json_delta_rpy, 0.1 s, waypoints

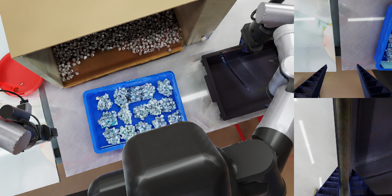R 395 -499 29, 0 1 -100, -100 1 0, 16. L 250 344 156, 0 0 -100, -2 -100 0, 69. Camera 134 1 1095, 16 -5 -99, -29 -96 0

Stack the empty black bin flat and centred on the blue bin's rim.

{"right": {"position": {"x": -0.4, "y": -0.1, "z": 0.0}, "rotation": {"roll": 0.0, "pitch": -0.3, "yaw": 0.8}, "grip": 0.00}, "left": {"position": {"x": -3.2, "y": 3.9, "z": -0.9}, "rotation": {"roll": 0.1, "pitch": 0.3, "yaw": 0.3}, "grip": 0.66}}
